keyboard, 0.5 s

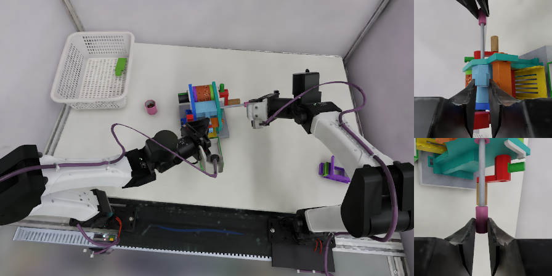R 152 661 465, -78 49 38, -11 -71 70, 16. L 11 641 377, 78 18 60, 4 94 -34, 14. Camera 829, 1 89 46, 100 -1 0

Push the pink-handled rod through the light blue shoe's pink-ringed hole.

R> a12 s2 x16 L> r1 x14
